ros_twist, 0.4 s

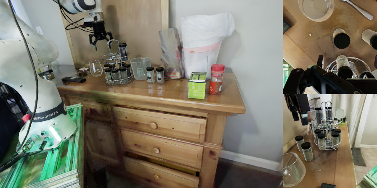R 441 -291 195, -1 0 -100, 13 -99 -1, 87. Camera -594 -218 340, 86 -25 -45, -33 -94 -10

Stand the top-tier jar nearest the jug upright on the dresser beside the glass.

finished: true
